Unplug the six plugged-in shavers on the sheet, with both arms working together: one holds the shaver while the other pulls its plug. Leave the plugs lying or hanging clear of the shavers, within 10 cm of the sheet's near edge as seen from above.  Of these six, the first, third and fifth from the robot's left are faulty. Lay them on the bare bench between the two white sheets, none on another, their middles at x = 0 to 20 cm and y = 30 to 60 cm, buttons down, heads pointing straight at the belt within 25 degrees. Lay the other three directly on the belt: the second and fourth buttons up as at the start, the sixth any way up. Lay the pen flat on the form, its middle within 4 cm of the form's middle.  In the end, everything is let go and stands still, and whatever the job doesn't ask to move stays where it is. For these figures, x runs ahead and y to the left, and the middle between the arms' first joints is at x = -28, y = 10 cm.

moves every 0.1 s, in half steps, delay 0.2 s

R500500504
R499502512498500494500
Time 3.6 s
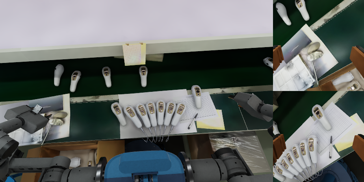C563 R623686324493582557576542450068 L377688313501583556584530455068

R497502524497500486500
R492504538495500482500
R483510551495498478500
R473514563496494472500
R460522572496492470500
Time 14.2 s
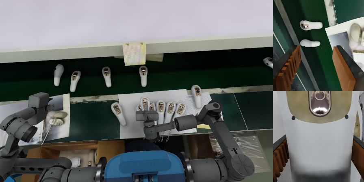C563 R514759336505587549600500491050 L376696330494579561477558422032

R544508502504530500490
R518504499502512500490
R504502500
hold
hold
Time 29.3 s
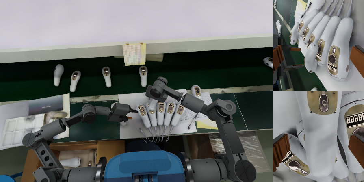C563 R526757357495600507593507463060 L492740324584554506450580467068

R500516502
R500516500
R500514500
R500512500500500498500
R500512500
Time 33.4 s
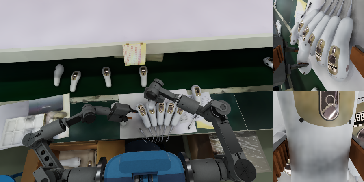C563 R524757355498600507594504466050 L492740324584554506450580467068

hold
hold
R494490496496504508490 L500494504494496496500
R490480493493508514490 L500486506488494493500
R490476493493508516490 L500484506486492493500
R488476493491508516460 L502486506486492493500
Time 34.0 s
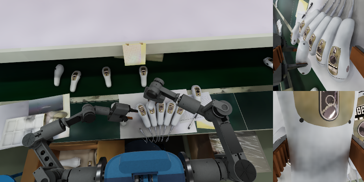C563 R523755354493600504593508463046 L492738325585552505453580463068

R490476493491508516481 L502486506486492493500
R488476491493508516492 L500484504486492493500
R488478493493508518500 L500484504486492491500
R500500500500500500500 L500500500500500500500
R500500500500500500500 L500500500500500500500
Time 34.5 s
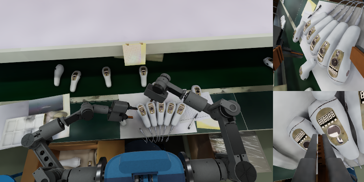C563 R519749352478597498587519455000 L492734326588547505462577449068

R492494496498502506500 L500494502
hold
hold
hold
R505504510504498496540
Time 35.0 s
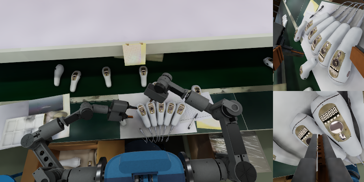C563 R519749352478597497587519455000 L492734326588547506462577449068

R509510521508496492540
R509512525510496493540
R509512523508496492524
R511512523509496490507
R509510523509496490500
R509510523508496492500
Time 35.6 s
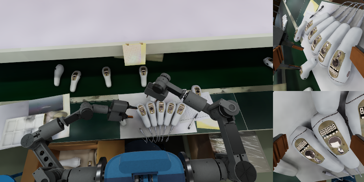C563 R522751358485599506590516459064 L492734326588547506462577449068

R509512521510496493500
R511512523511496491500
R509510521508496492500
R507510518506498492500
R505508514504498494500
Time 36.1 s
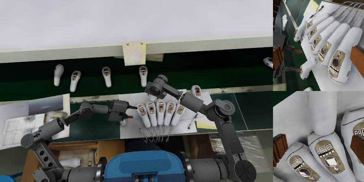C563 R525754364492599514592512464064 L492734326588547506462577449068

R503506510506498496500
R505506512506498494500
R505508512504496494500
R505506512504498496500
R505506512504498496500
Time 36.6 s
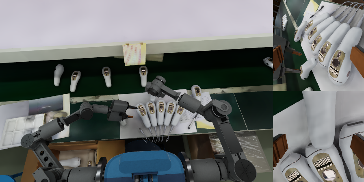C563 R526756368497598519594509466064 L492734326588547506462577449068

R505506510504498496500
R504504508504498496500
R504504508
R502504506502498498500
R502504506504500496500
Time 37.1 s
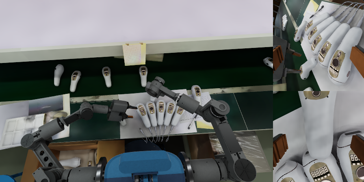C563 R528757371500597522594508468064 L492734326588547506462577449068

R502504506
R502504506502498498500
R502502504
R502502504
R502502504502500498500
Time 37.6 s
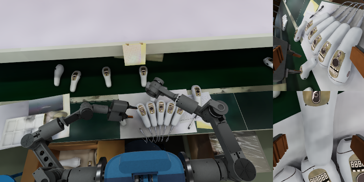C563 R528758373502597525595506468064 L492734326588547506462577449068

R502502502
R502502504
R502502504502498498500
R500502504
R502502504
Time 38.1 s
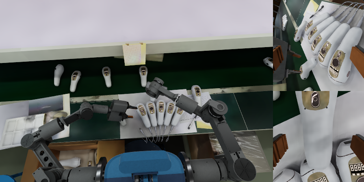C563 R529758374503596527595506469064 L492734326588547506462577449068

R502502504502500498500
R502502504
R502504502
R502502502502500498500
hold
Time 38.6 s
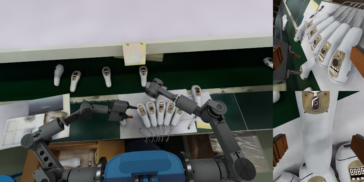C563 R529758375504596528595505470064 L492734326588547506462577449068

hold
hold
hold
R500510502500498500500
R498520506
R500524506500498500500
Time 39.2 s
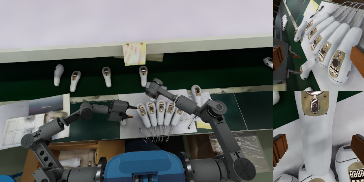C563 R529759375504596529595505470064 L492734326588547506462577449068

R500524504
R500520506500498498500
R500518506
R498518504
R498516504
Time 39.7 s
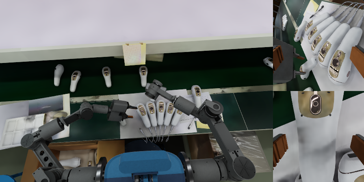C563 R529765377505596529596504471064 L492734326588547506462577449068

R498512502500498500500
R498512502
R500508502
R500508502
R500508502
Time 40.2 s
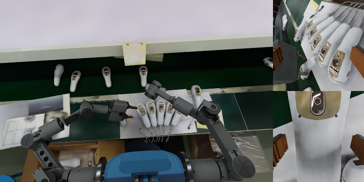C563 R529768378504596529596504472064 L492734326588547506462577449068

R500508502
R502508502
R500508502
R500506502
R500506502
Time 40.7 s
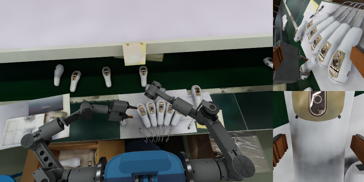C563 R529771378504596529596504472064 L492734326588547506462577449068

R500506502
R500504500
R500504500
R500504502
R500504502
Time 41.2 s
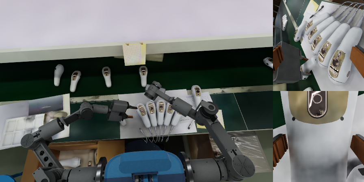C563 R529772379504596529596504472064 L492734326588547506462577449068

R500504502
R500504502
R500504500
R500506500
R500504502
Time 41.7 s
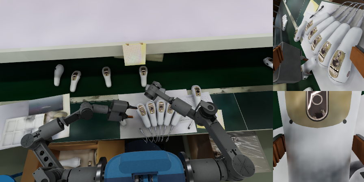C563 R529773379504596529596504472064 L492734326588547506462577449068

R500504502
hold
hold
hold
hold
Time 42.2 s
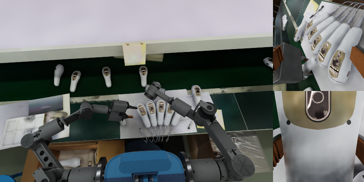C563 R529774379504596529596504472064 L492734326588547506462577449068

R500500500500498500460
R500500500500498500460
R500500500500500500460
R502500500500500500460
R500500500500500500460
R500488496
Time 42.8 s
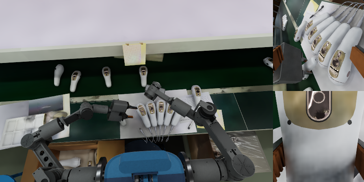C563 R529774379504596529596504473050 L492734326588547506462577449068

R496476492
R500474494
R498474494
R498472494
R498472494
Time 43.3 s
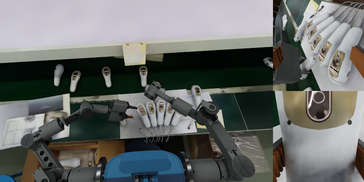C563 R528769377504596528596504473050 L492734326588547506462577449068

R500472494
R500474494
R498476494
R500486496
hold
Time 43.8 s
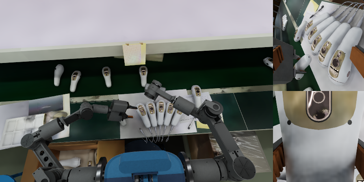C563 R528762375504596528596504473050 L492734326588547506462577449068

hold
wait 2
R494492494496504506490 L502494502494496498500
R489482487493506514490 L502488504488494493500
R489480485493508516490 L502486506488492493500
R491480487493508516490 L502486506488492493500
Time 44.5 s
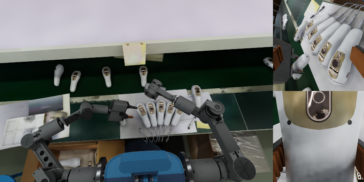C563 R526760373500597526595508471050 L492733326589545505465576445068

R489480487493506516490 L500486506488494493500
R489480487493508516490 L500486506488494493500
R489478485491508516490 L502488504490494493500
R491478485491508516490 L500488504490492493500
R489480487493508518490 L500488504490494495500
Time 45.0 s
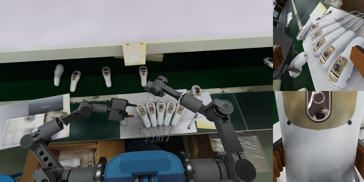C563 R523755369487597519591519463050 L493729328591540507474571435068

R489480487493508518490 L500490504490494495500
R489480485491508516490 L500490506490494495500
R489480485491508516490 L502490504492496496500
R489482485493508518490 L502492504492496496500
R487482485493508520490 L500492504492494496500
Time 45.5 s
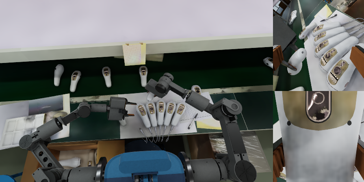C563 R520749365473595513583530454050 L493726329593537509481566427068

R487482483491510520490 L500492504494494496500
R489484483491510520490 L500492502494496496500
R487484483491508520490 L500492502492496496500
R487484481489508519490 L500492504494496498500
R487484483491510520490 L500494504494498498500
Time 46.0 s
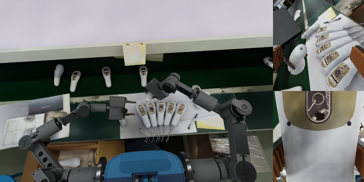C563 R516745361457590508573540444050 L493724330594534511487561422068

R487486483491510520490 L500494502494498498500
R487486483489510519490 L502494502494496498500
R485486483489510521490 L502494502496496496500
R485486481491510522490 L500494502496498496500
R487486483491510520490 L500494502496498498500
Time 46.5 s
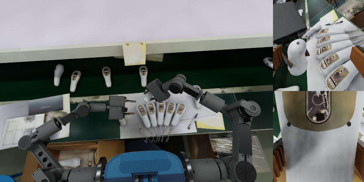C563 R512740356441580505558547434050 L493722331594531512491558419068

R487486481491510520490 L500496502496498498500
R487486481491510522490 L500496502496498498500
R487486483491510522490 L500496502496496498500
R487486483489510519490 L500496502496496498500
R487488483489510519490 L500496502
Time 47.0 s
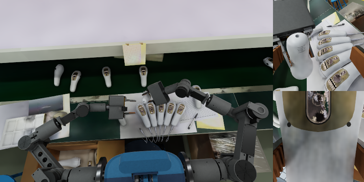C563 R508736351426568505542551424050 L493721331595530513494554416068

R489488485491510518490 L500496502496498500500
R489488485493508518490 L500496502
R489488485493508518490 L500496502498498498500
R491490485491506516490 L500496500496498498500
R494494492493504510490
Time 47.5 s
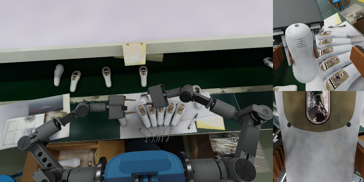C563 R504732346416554506526550417050 L493720332595529514497552415068

R494494492495506510490 L500498502498498498500
R492492492495506512490 L500496502
R492494492495504510490 L500496500496498498500
R492494492495504510490 L500496502
R494494492496504508490
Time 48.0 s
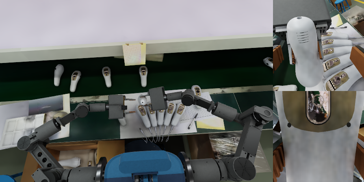C563 R502730344411546508517548414050 L493719332595528515499549413068

R496494494496504508490 L502498502498498498500
R496496494498504508490 L502498502
R496496496498504506490 L500498500496498500500
R496496496498502506490 L500496500
R496496496498502506490 L500496502498500498500
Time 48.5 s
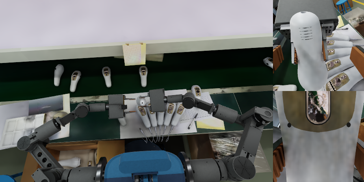C563 R501729342409539509510545411050 L493718332595527515501547412068

R496498496 L500496502
R496498496498502504490 L500498502498498498500
R498496496 L500498502
R498498498498502504490 L500498500496498500500
R498498498 L500498500
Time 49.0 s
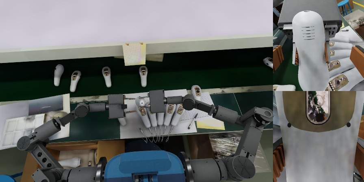C563 R500728341407536510507544411050 L493717333595526516502546411068

R498498496498502504490 L500498502
R498498498 L500498502498498498500
R498498498498502504490 L500498502
R496496496 L500498500
R496498496498502504490 L500496500498498498500
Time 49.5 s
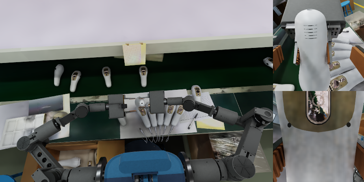C563 R499727340406533511504543410050 L493717333595526517504544410068

R498498498 L500496502
R498498498498502504490 L500498502496498498500
hold
hold
hold
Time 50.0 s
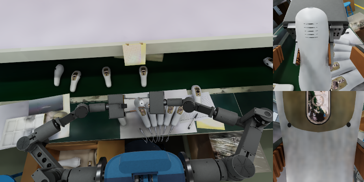C563 R498727340405530512501541409050 L494716333595525517505543410068

hold
L524504509
L567516522496500500500
L577518516494502500500
L542508502
L508502500
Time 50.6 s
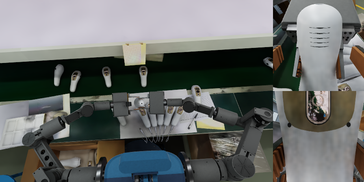C563 R498727340405530512501541409050 L504718336595525517506540409068

hold
hold
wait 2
L500500498500500500460
L500500500500500500460
L500500500500500500460
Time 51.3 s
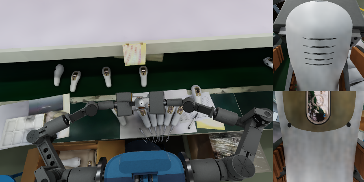C563 R498727340405530513501541409050 L505718336596525516505540409047

L500500500500500500460
L500500500500500500460
hold
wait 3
R500500500500500500514
R500500500500500500512
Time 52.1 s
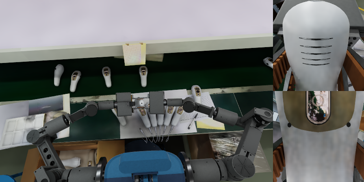C563 R498727340405530513501541409050 L505718336596525516505540409047

R500500500500500500505
hold
hold
hold
hold
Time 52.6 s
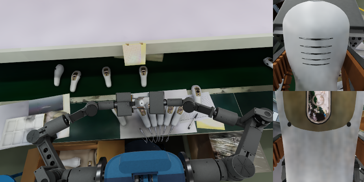C563 R498727340405530513501541409063 L505718336596525516505540408047

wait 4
R524494497
R564482493
R570476494
R534486500
R508496502
hold
hold
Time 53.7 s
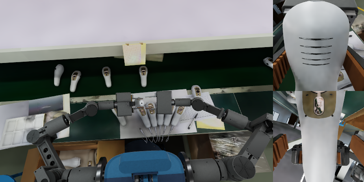C563 R509724339405530513501541409063 L505718336596525516505540408047

hold
L496504500504502502490
L480518497513504511490
L458536496523510519490
L436552497534514530490
L414568497540518538490
L390582498546524545490
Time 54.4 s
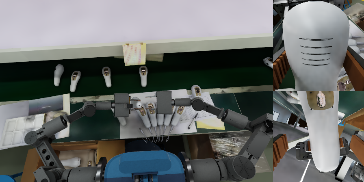C563 R509724339405530513501541409063 L497726335592536515492555417047

L368592499545526553490
L346596498545528559490
L324596498543530562490
L308588496534530566490
L298576489526530566490
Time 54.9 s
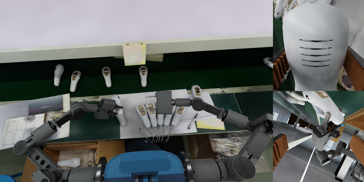C563 R509724339405530513501541409063 L458751334567572515440566455047

L297562483518528565490
L301546475513524563490
L317530468507522556490
L340516467499518548490
L369506469496512538490
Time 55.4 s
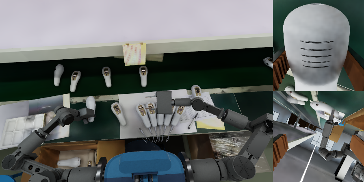C563 R509724339405530513501541409063 L405766328520596517403522486047

L405500473496508528490
L447498483499504516490
L480500493
L496500498
hold
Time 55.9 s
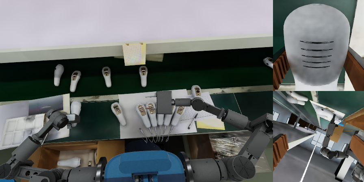C563 R509724339405530513501541409063 L383767322499599514400500493047

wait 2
R496504494502498498500
R489514479509488490500
R480528463517478483500
R475542449525470475500
R477556443532462468500
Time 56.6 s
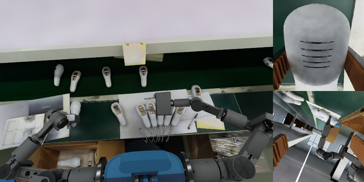C563 R507727334407536507511546412063 L383767322499599514400500493047

R485564447538458462500
R492568456542458456500
R502566472547460454500
R508558492551462455500
R511546511551466455500
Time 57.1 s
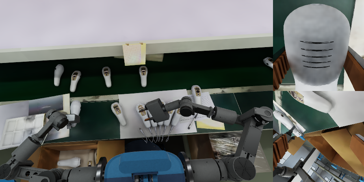C563 R504744322427569494560559446063 L383767322499599514400500493047

R513530527550472459500
R510516535550476463500
R506502538544482468500
R502490534537488476500
R501488526529492484500
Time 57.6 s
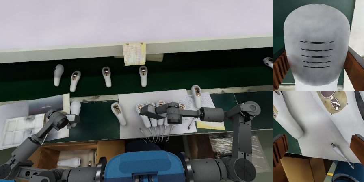C563 R507751329458589517589544490063 L383767322499599514400500493047

R499492518517496491500
R500496506504498496500
hold
hold
hold
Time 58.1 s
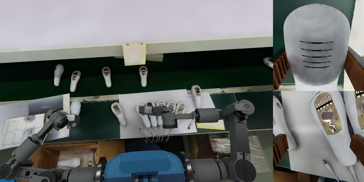C563 R508750333464589528593538499063 L383767322499599514400500493047

hold
R500506500502498498500
R504524502509492490500
R506542502515486481500
R504550500519484475500
R500548496523482473500
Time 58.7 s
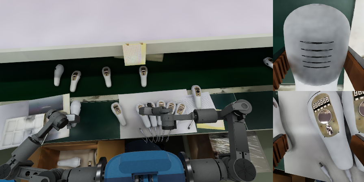C563 R509754334469590532595530507063 L383767322499599514400500493047

R496542494523480475500
R493532490521482479500
R491520487521486483500
R491510489517492487500
R492504492508496492500
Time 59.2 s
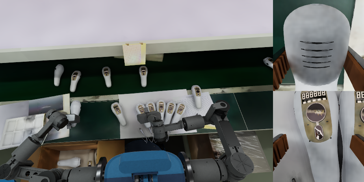C563 R508764333483586548596505527063 L383767322499599514400500493047

R496502496
hold
hold
hold
hold
